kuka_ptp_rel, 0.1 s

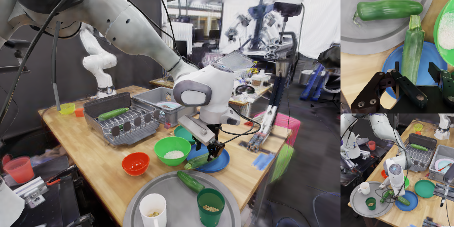R joints 7 46 -26 -97 38 132 -40, 635 -152 70, 0 15 -99, 1 99 15, 62. Camera 238 -521 502, 50 75 -43, 81 -58 -5

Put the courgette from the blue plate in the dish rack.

PTP_REL {A1 -0.25, A2 0.65, A3 0.49, A4 0.24, A5 0.26, A6 0.47, A7 -0.18}
GRIP(62.1)
